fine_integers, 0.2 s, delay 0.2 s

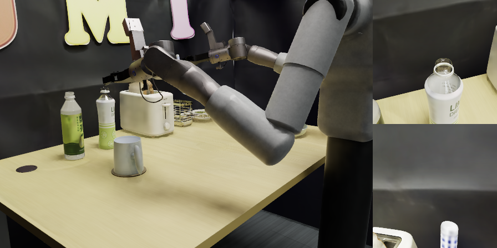R 748 -129 268, 88 41 -24, 35 -90 -25, 11. L 573 343 249, 93 -25 -28, -27 -96 -2, 70. Camera -284 1019 377, 64 -73 -24, -76 -65 -1
74775,-12913,26754,-21773,-1878,-16114,1146,57270,34256,24888,23817,-3419,17897,7020

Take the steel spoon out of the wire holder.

73754,-12628,27290,-21543,-2275,-15953,0,57270,34256,24888,23817,-3419,17897,7020
